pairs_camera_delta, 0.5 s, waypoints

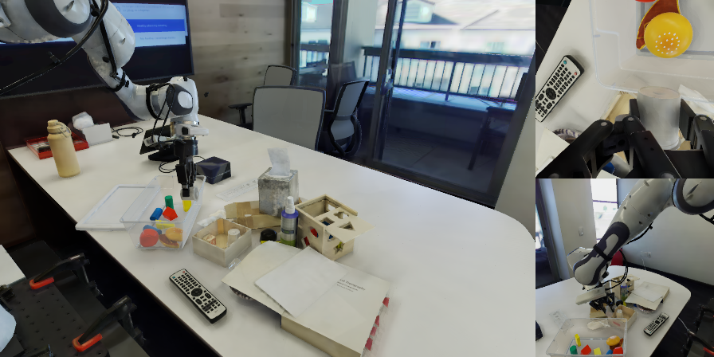R -249 44 1025, 2 100 7, 6 -7 100, 38. Camera 649, -1 -90 -43

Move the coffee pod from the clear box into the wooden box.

position x=+102 y=+38 z=-67 rotation rx=+1.3 ry=-13.9 rz=-4.6 grip=-38
